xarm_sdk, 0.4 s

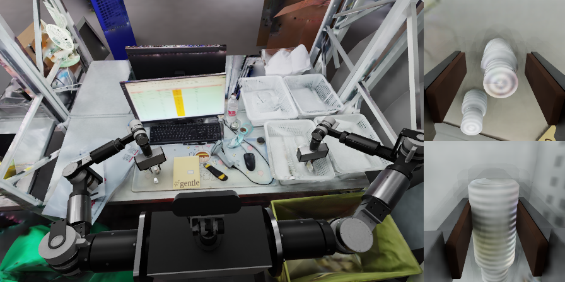R 452 -587 26, 1 -20 -98, 5 -98 20, 26. L 451 275 45, 0 0 -100, 38 -92 0, 41. Camera -129 -1 1172, 56 -3 -83, -6 -100 0
right.set_servo_cartesian([452.0, -587.3, 25.8, 168.3, -0.2, 3.0])
right.set_gripper_position(294)
left.set_servo_cartesian([451.4, 275.1, 45.0, -179.8, 0.2, 22.4])
left.set_gripper_position(467)

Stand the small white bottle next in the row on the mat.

right.set_servo_cartesian([451.2, -573.1, 68.3, 168.8, 0.3, 2.4])
right.set_gripper_position(0)
left.set_servo_cartesian([451.3, 273.9, 82.7, -179.8, 0.2, 22.3])
left.set_gripper_position(461)
